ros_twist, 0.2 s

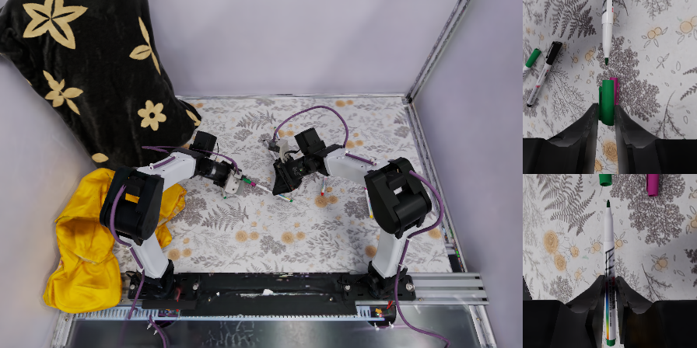R 290 -19 78, 0 77 -64, 76 -41 -50, 9. L 329 89 77, 0 -79 -61, -78 38 -50, 13. Camera -170 11 972, 50 2 -87, 0 -100 -2

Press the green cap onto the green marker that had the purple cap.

right_twist: {linear: {x: -0.004, y: 0.000, z: 0.000}, angular: {x: -0.01, y: 0.03, z: -0.01}}
right_gripper: {position: 0.000}
left_twist: {linear: {x: -0.001, y: -0.005, z: -0.001}, angular: {x: 0.01, y: 0.00, z: -0.03}}
left_gripper: {position: 0.000}
